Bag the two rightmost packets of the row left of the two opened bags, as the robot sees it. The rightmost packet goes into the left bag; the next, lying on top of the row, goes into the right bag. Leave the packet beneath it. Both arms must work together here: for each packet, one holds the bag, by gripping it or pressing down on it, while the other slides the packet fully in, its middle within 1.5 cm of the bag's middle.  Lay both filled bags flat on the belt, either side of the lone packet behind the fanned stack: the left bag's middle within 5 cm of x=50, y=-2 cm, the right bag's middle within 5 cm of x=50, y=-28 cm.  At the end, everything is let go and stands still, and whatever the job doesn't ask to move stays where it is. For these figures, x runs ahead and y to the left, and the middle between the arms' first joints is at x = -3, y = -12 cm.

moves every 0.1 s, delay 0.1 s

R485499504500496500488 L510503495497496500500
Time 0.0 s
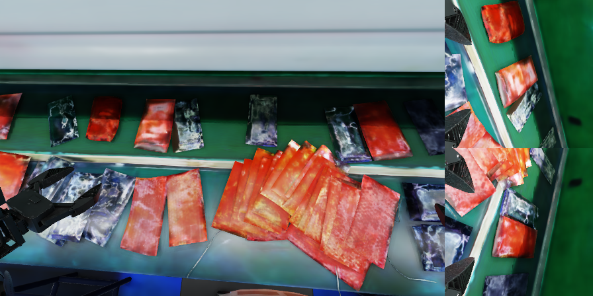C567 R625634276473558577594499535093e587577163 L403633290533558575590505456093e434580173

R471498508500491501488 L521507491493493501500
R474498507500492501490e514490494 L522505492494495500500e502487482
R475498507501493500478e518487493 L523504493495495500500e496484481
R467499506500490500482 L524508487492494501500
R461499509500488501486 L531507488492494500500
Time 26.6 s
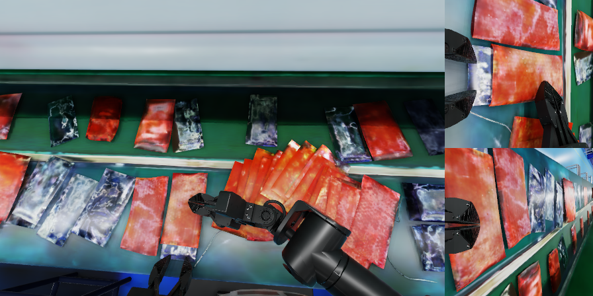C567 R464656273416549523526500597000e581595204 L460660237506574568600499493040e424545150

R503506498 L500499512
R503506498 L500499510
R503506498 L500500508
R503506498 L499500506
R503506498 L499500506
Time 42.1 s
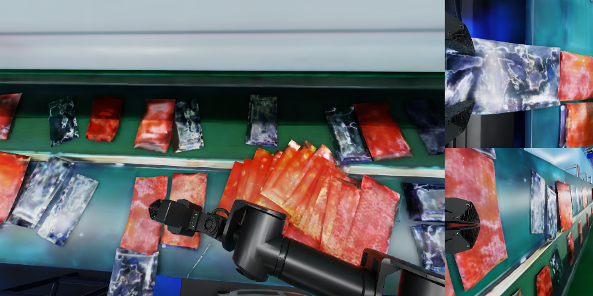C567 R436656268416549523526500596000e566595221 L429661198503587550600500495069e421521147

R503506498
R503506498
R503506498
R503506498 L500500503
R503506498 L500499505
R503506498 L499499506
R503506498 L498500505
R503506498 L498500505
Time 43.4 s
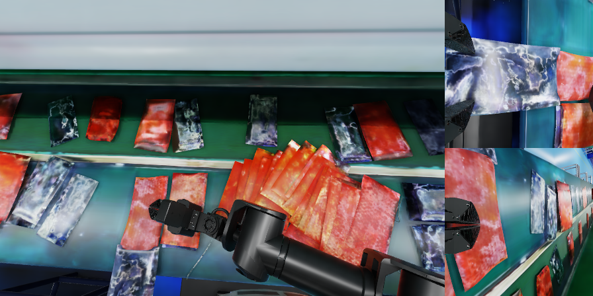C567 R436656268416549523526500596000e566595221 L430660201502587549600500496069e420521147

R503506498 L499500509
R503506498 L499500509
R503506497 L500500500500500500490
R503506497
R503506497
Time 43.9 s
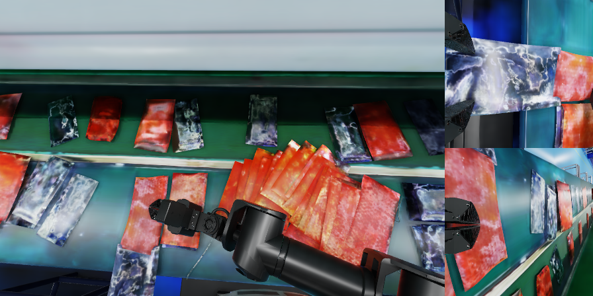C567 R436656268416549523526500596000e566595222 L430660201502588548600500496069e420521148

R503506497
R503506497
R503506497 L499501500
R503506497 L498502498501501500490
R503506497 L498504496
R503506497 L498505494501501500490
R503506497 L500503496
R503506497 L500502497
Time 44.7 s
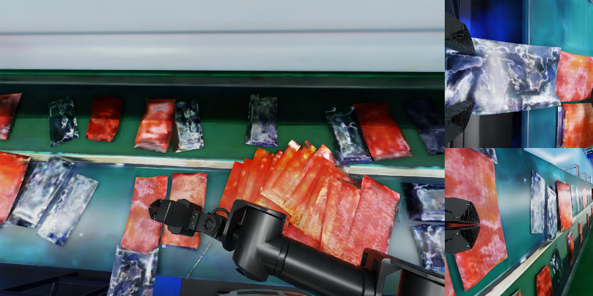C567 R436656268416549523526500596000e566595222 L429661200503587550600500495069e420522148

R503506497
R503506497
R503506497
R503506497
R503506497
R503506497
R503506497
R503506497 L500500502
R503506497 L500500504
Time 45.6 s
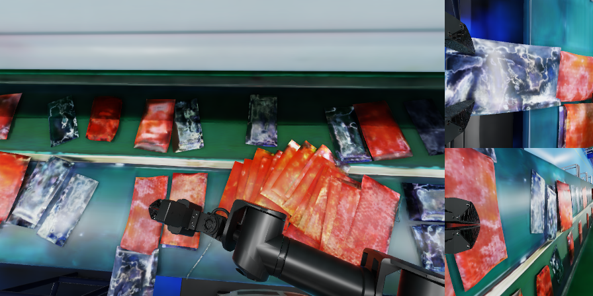C567 R436656268416549523526500596000e566595222 L429662200503587550600500495069e420522147

R503506497 L500499506
R503506497 L500499507
R503506497 L499500508
R503506497 L498500508
R503506497 L498499508
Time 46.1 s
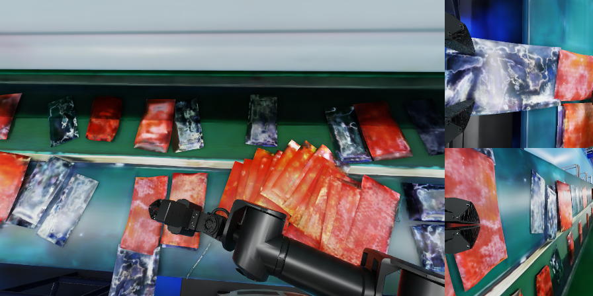C567 R436656268416549523526500596000e566595222 L430662201503587550600499496069e420523147

R503506497 L499499508
R503506497 L499499508
R503506497 L498499506
R503506497 L498499504
R503506497 L498500503
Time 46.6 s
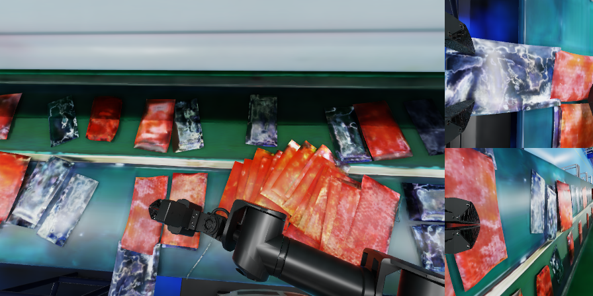C567 R436656268416549523526500596000e566595222 L430662203503587550600499496069e420523148

R503506497 L499500503
R503506497 L499500502
R503506497
R503506497
R503506497
R503506497
R503506497 L501500513
R503506497 L502500526
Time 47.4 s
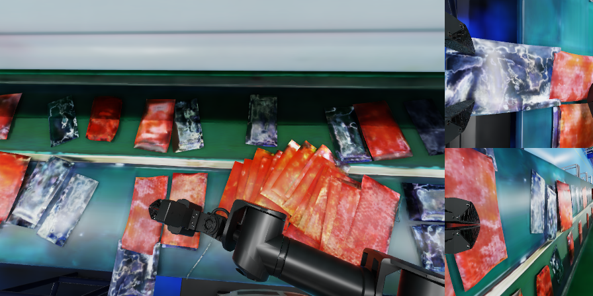C567 R436656268416549523526500596000e566595222 L429662204503587549600500495069e419523148

R503506497 L503498538
R503506497 L503498540
R503506497 L502498526
R503506497 L502499526
R503506497 L502501529
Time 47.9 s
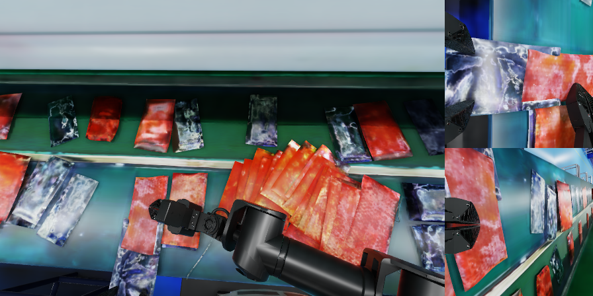C567 R436656268416549523526500596000e566595222 L430662219503587549600500495069e415528151

R503506497 L502498527
R503506497 L502498527e500512502
R503506497 L502501528e499517504
R503506497 L501497535
R503506497 L501498527
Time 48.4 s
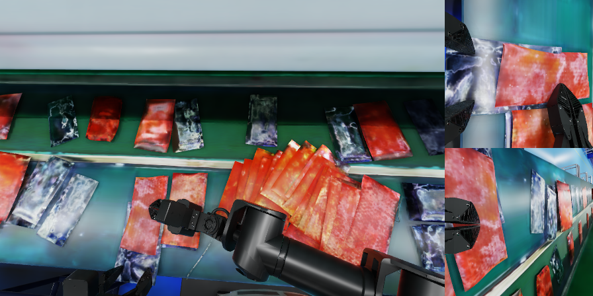C567 R436656268416549523526500596000e566595222 L431662230503587549600500495069e413534153

R503506497 L501499515501501500515
R503506497 L501499506501501500515
R503506497 L500500500500500500514
R503506497 L500500500500500500507
R503506497
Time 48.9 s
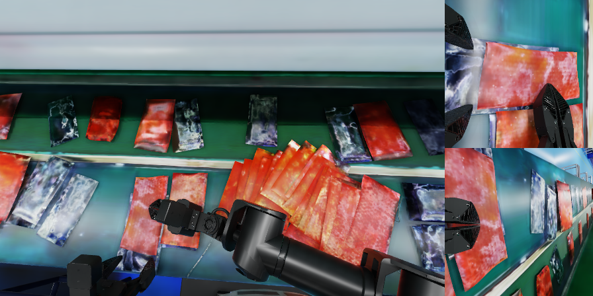C567 R436656268416549523526500596000e566595222 L431662237503587550600500495083e412537154

R503506497
R503506497
R503506497
R503506497 L499501489504500500500
R503506497 L498501478508500500500
R503506497 L499505464506499499492
R503506497 L499504467506499499492
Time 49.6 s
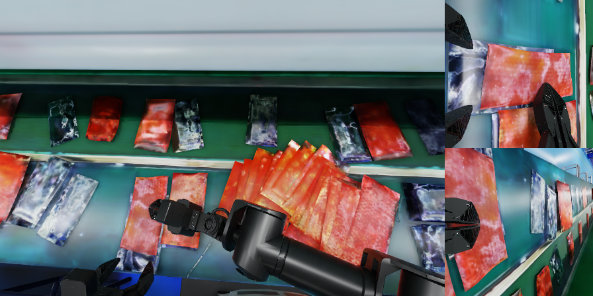C567 R436656268416549523526500596000e566595222 L431661235504581558600500493083e415535152

R503506497 L499501478506499499472
R503506497 L500501485506498499476
R503506497 L500500495505498499468
R503506497 L501500499504499499479
R503506497 L502499512503499500487
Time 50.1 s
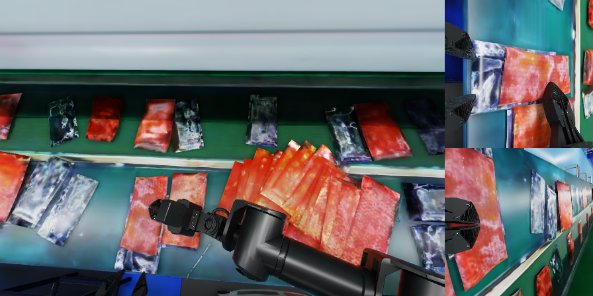C567 R436656268416549523526500596000e566595222 L430660229505574567600500494048e420535149

R503506497 L502502516501499500495
R503506497 L503500518
R503506497 L502500514
R503506497 L501499513
R503506497 L500499512
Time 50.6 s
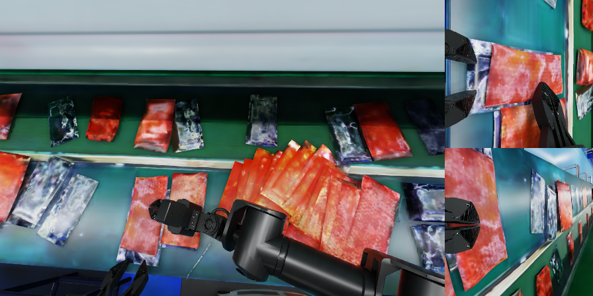C567 R436656268416549523526500596000e566595222 L431660235504573568600500494040e420538149

R503506497 L500499510
R503506497 L500500507
R503506497 L500500505
R503506497 L500500505
R503506497 L500500506
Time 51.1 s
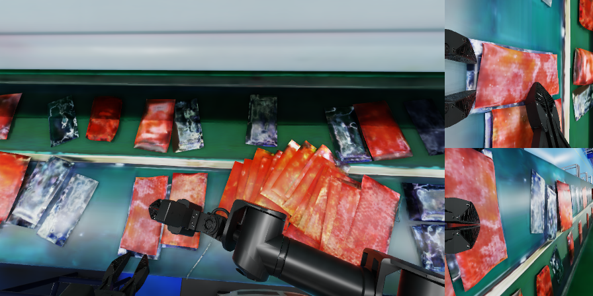C567 R436656268416549523526500596000e566595222 L431660239504573568600500494040e419539150

R503506497 L500500506
R503506497 L500500505
R503506497 L500500503
R503506497
R503506497
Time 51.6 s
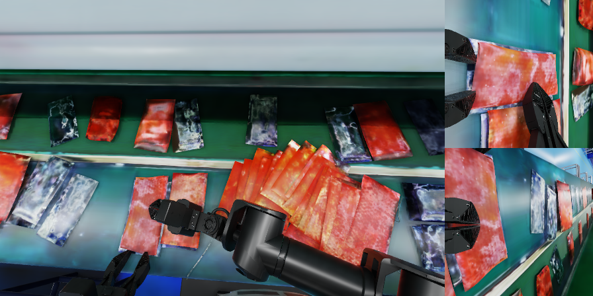C567 R436656268416549523526500596000e566595222 L431660240504573568600500494040e419540151

R503506497
R503506497
R503506497
R503506497
R503506497
R503506497 L500499497500500500510
R503506497 L499499492500500500510
R506496497 L499499493500500500540
R508485497 L500501494499500500540
R510476499e519499506 L500502495499500500536
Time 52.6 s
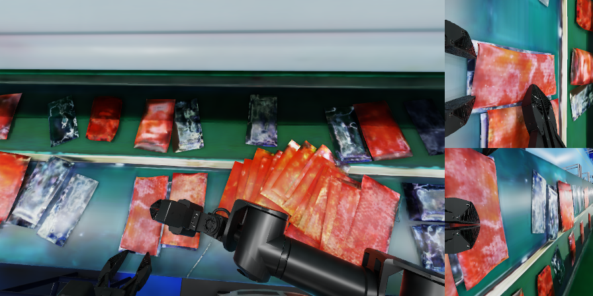C567 R437656268417551522526500597000e568595222 L431660240504572569600500494065e419540151

R510469502e520498507 L500502495499500500518
R516472503 L500504502499500500508
R518475502 L500505508
R520477504 L501504515
R521478504 L501504518
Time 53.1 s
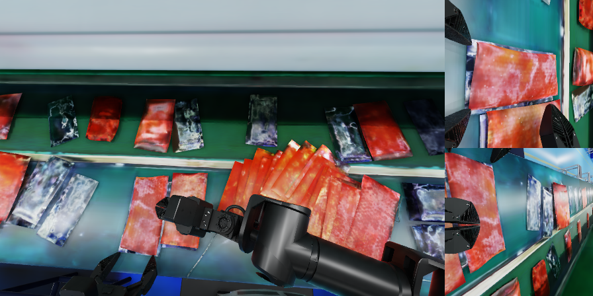C567 R446645268417551522526501597000e578594223 L431661242504573568600500494092e419541151

R522478504 L501504518
R522478503 L501503517500499500500
R521478503 L501502510500499500460
R520479503 L501501504500500500460
R512486501 L500501499499500500460
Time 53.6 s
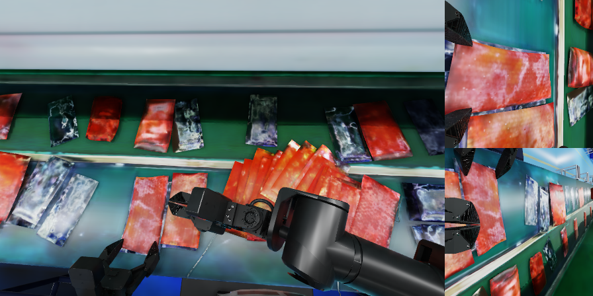C567 R457635270417551522526500597000e588592222 L431662249504573569600500495083e418546154

R503494500 L500502498499500500460
R499497498 L500502498499501500460
R498498498 L500494501499501500460
R498498498 L500487503
R498498499 L501484505e501491496
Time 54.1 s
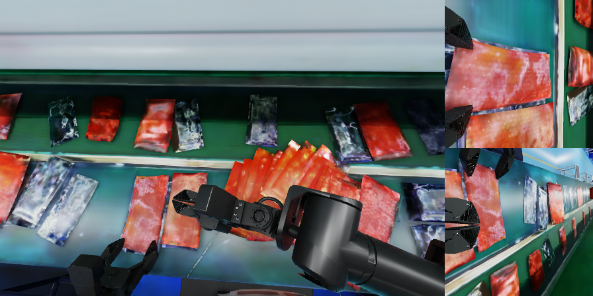C567 R460633271417551523526500596000e591591222 L431661250504573568600500494078e417545154

R499498499 L501490503e503495496
R499498499 L500492502
R499498500 L500492501
L500492501
L499494501
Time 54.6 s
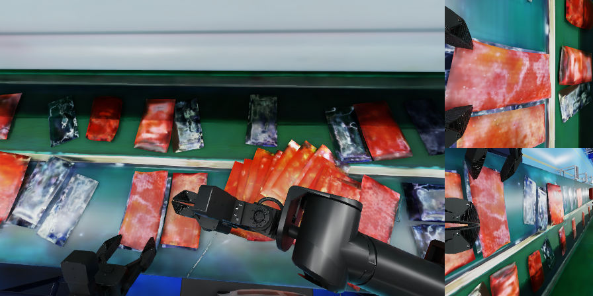C567 R459633270417550522526501597000e591591222 L432656252505573568600500494078e416542153

L499495501
L500494501
L500494501
L500495501
L500497500
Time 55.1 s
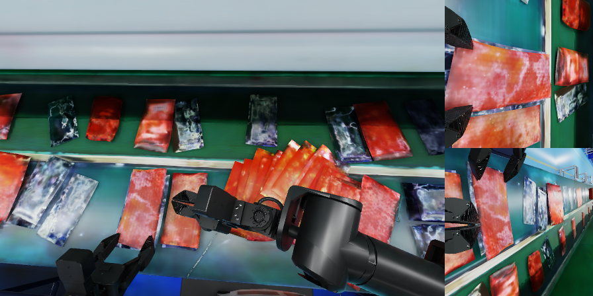C567 R459633270416550522526501597000e591591222 L432653253504573568600500494078e416540153

hold
hold
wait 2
R515500500 L506499510
R530501501500502500500 L513498521500501500490
R529504502 L514496522
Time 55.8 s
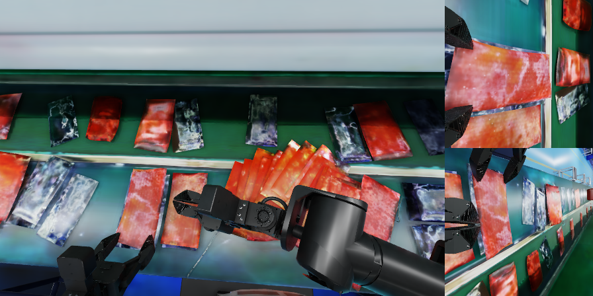C567 R462632270416549523526501596000e594590221 L432653254504574567600500494078e416541153

R527503499500502499500 L516496524501502499490
R531501500500502499500 L519498527
R538504500499503498500 L524494536502503500490
R523502500e515493487 L517496523
R523502500500502500500e515492486 L516496523e503520509
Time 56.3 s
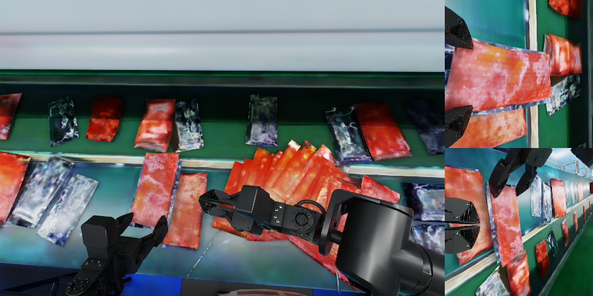C567 R477633271418551526530500595000e607585216 L440651267505574567600501491078e414551159

R529502500500503500500 L518498526500502499490
R538505500500503498500 L523493536
R524503499 L516495524
R524503500499502499500 L517496523501502499490
R530501500 L520499526
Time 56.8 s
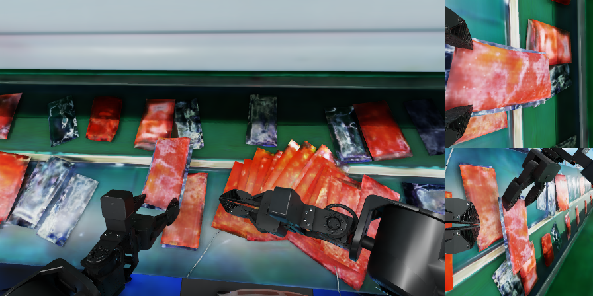C567 R490633272419551529533500594000e616579211 L447650278507574567599500489078e414562166

R538504501500503498500 L524496535
R524503500e513488489 L517496523
R523503498499502499500e511488488 L517498522501501499490
R530502499499502500500 L521501524
R538504501500503499500 L526498532e521531526
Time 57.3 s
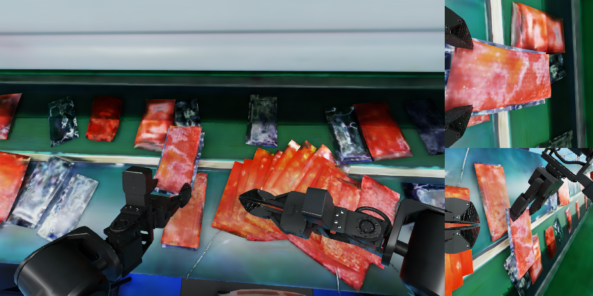C567 R503633272420551531537500593000e624571206 L455650290508574567599501487078e417573176

R525505500 L519498521e518521516
R525505499499502498500 L519499522
R531503499499502499500 L522502525
R539504501500503498500 L529499531
R526506500499502498500 L521499520
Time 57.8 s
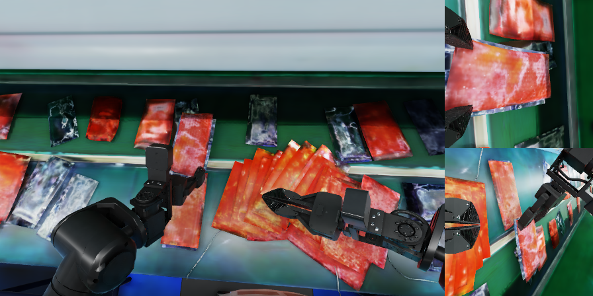C567 R518632273421551534540500592000e632561204 L464650303508574567599501487078e424584187

R525506499499502498500 L521500520
R531503500500502499500 L524503523
R539506500499503498500 L530501530501499499490
R526505499499502498500 L521500520
R525505499499502498500 L522501518
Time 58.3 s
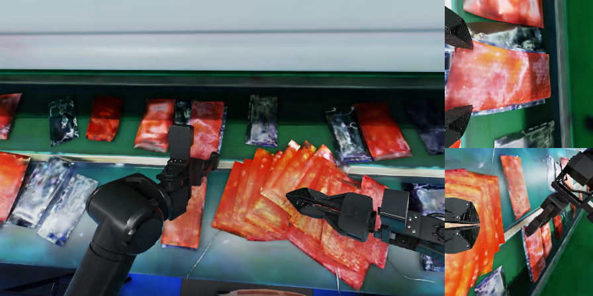C567 R532633273423552537544500590000e637550204 L474651314508573568599501487078e432592199

R531503500500503499500e507481498 L525503523500499499490
R540506500499503498500e508477499 L532501529e518509534
R526505498 L523500519e506504526
R526505499499502498500 L520505518500499499490
R529502499 L520512518
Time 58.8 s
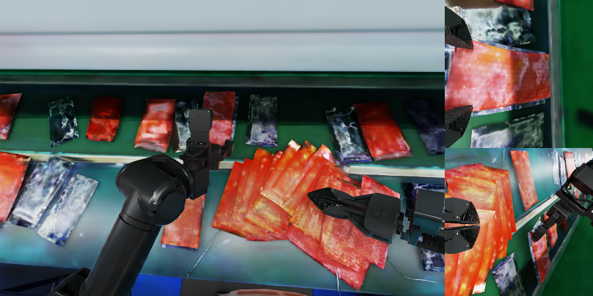C567 R545633274425553540547500588000e640541204 L483652324507573568599500489078e439595210

R534506499499502498500 L524511519
R526505499 L521507514e504500521
R521505498500502499500 L515508508e496499516
R518503498 L507510504
R516505497 L503511501
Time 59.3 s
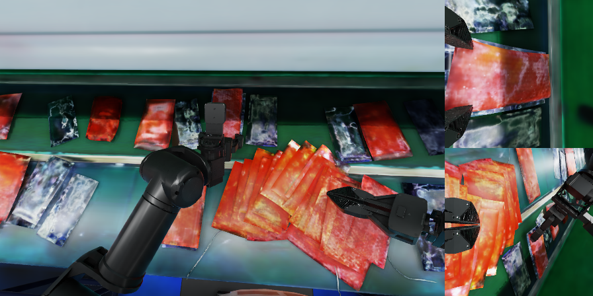C567 R556633275426553542549499587000e642535206 L490657330507573568600499490078e442596219

R513504498 L504507501
R510503498499501499500 L504505502e493498508
R509503498 L504504502e491498509
R508503498 L501504502
R508503498 L502504501
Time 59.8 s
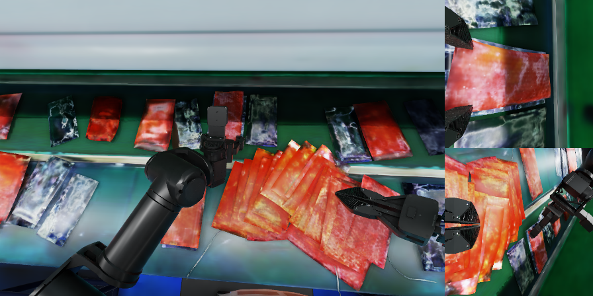C567 R561634275427553543551500586000e642532207 L491661331507573568600500490078e439595221

R508503498 L503504501
R508503498 L503504501
R505503498 L503502500e495498506
R503502498 L503502500e495498505
R502502498 L502502499
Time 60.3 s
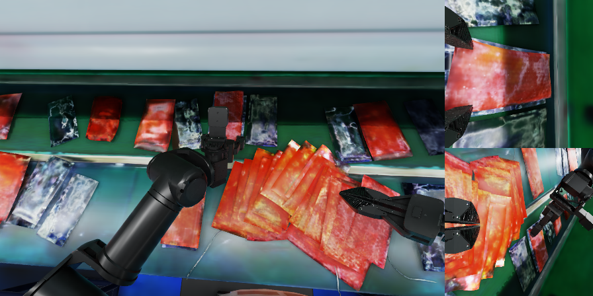C567 R564634275427553543551499586000e643532208 L491662331507573568600500490078e439595222

R502502498 L502502499
R501502498 L502502499
R501502498 L502502499
R501502498 L501502499
R501501499 L501502499
L501502499
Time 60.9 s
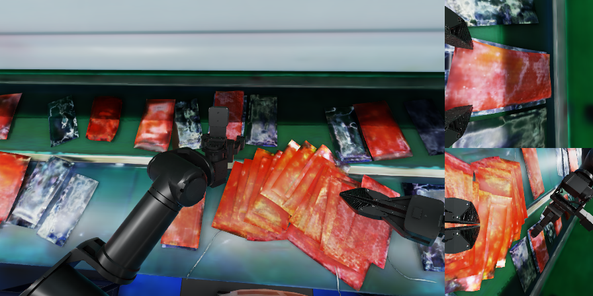C567 R564634274427554543551500586000e643532208 L492662331507573568600500490078e438595223

L501502498
L501502498
L501501499500500500515
L501501499500500500515
L501502499500500500513
L501501499500500500506
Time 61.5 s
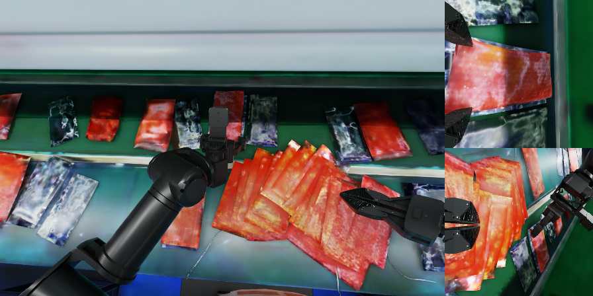C567 R564634274427554543551500586000e643531208 L492662331507573568599500490085e438595223

hold
hold
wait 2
L500490498
L500481495
L498473492
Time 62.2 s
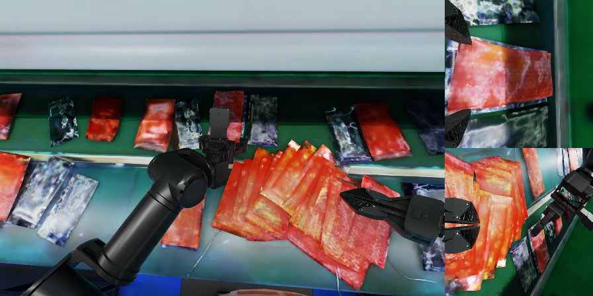C567 R564634274427554543551500586000e643531208 L492660330507573568599500490092e438595222

L494471489
L491475480
L488480474
L487486470e480494477
L485492470e478492475
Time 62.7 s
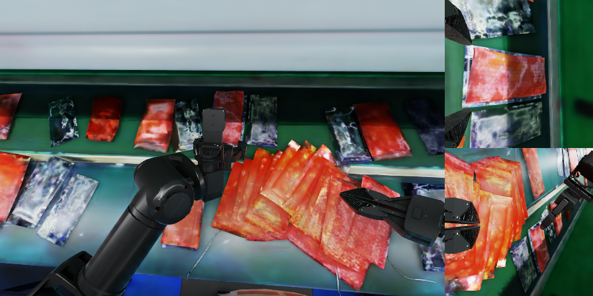C567 R564634274427554543551500586000e643531208 L490649320507573568599500490092e433593214

L482497469
L481501466
L481501467
L482501466
L481501466
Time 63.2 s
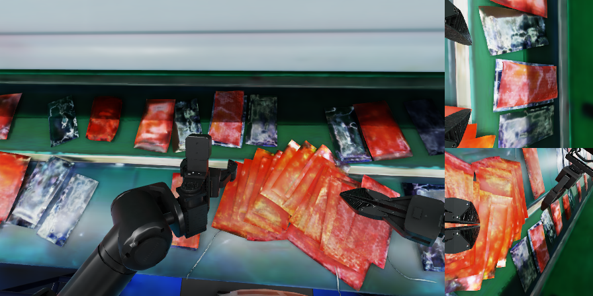C567 R564634274427554543551500586000e643531208 L483648304507573568600499490092e423588200

L482501466500499501500
L481501466e485479468
L483501466e485477469
L482501466
L482501466
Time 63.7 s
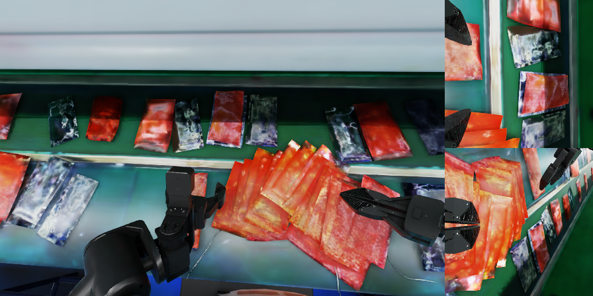C567 R564634274427554543551500586000e643531208 L476648289506573568600500491092e415579186

L482502465
L482503465499499500500
L483504465
L483504465
L485508466e495473481
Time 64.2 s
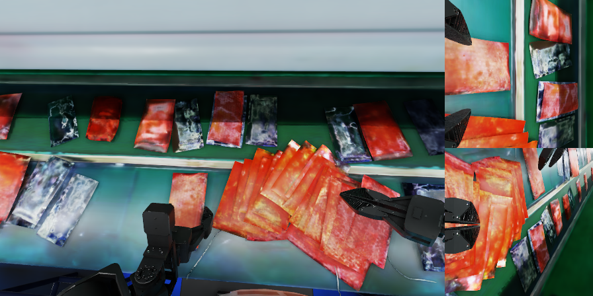C567 R564634274427554543551500586000e643531208 L468648272506573568600499493092e407565175

L487511469e499480483
L489511474
L492509481
L494507486
L496506489
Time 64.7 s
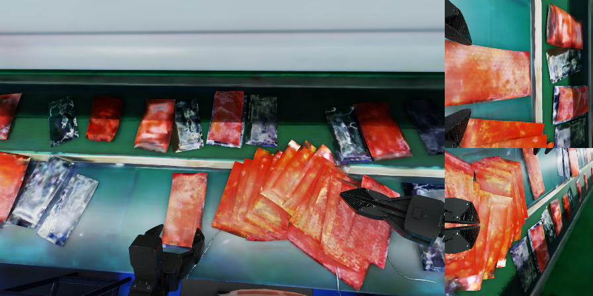C567 R564634274427554543551500586000e643531208 L462652258506573568600500492092e405555168

L497506490
L498506491
L498505492
L499504494
L499504495
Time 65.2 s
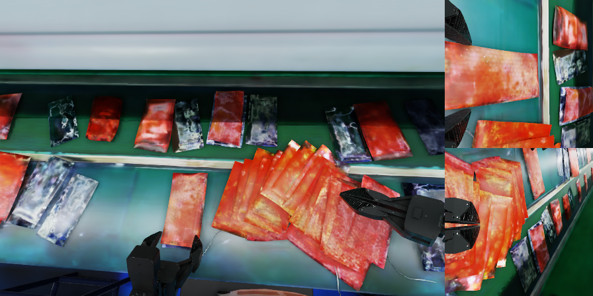C567 R564634274427554543551500586000e643531208 L461654254506573568600500492092e405553167

L499503495
L499503495
L499503496
L499502498
hold
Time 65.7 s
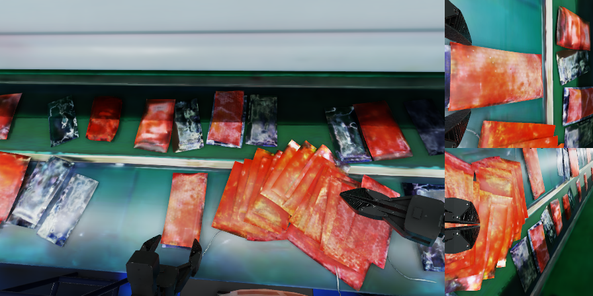C567 R564634274427554543551500586000e643531208 L461656252506573568600500492092e405553167

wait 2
L501508501
L501515503
L501515504
L501511505
L501507503
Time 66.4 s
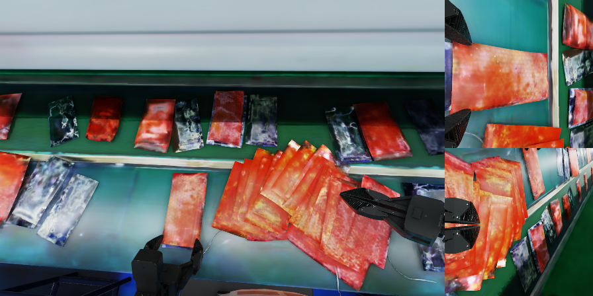C567 R564634274427554543551500586000e643531208 L461661252505573568600500492092e407556167

L501505502
L501502502500500500460
L501500502500500500460
L500500502500500500460
L500500501501500500460
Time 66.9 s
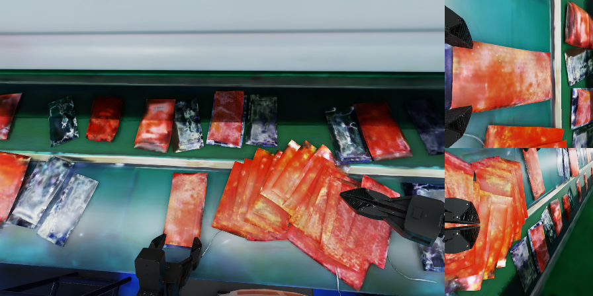C567 R564634274427554543551500586000e643531208 L461663253505574568600500492078e408557167

L500499502501500500460
L501500501500500500460
L501491503
L500481505
L499473507
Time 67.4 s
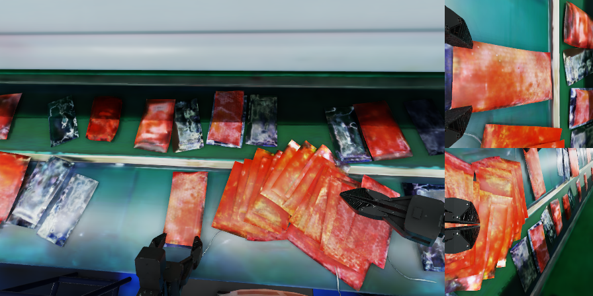C567 R564634274427554543551500586000e643531208 L461660254505573568600500493078e408557167

L499471507
L499473507e493486498
L499475506e494487498
L498486504
L499495502
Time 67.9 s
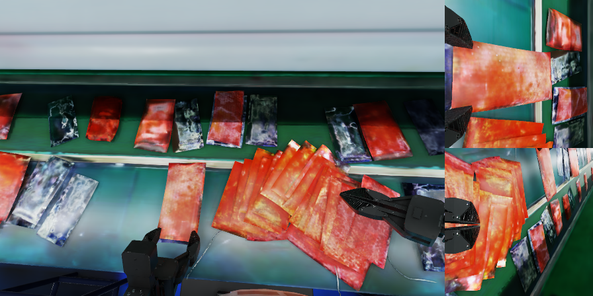C567 R564634274427554543551500586000e643531208 L462648257505573568600500493078e405551166

hold
hold
hold
hold
hold
L510499510500502500490
